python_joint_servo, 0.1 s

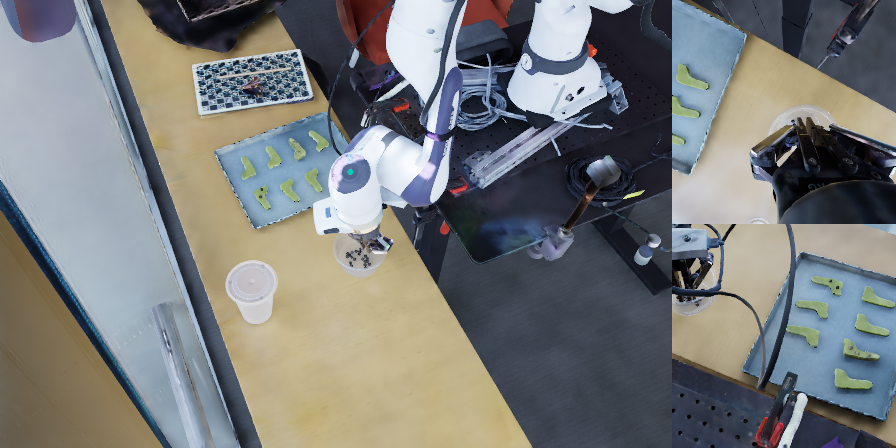R joints 14 47 4 -114 -14 147 1, 485 156 35, -21 -13 -97, -50 87 -1, 11. Camera 849 869 1241, -22 -54 -82, -93 38 0
arm.servo_j([0.247, 0.829, 0.071, -1.988, -0.250, 2.567, 0.009])
arm.gripper.move(0.011)

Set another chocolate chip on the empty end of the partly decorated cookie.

arm.servo_j([0.235, 0.859, 0.085, -1.948, -0.244, 2.541, -0.022])
arm.gripper.move(0.012)
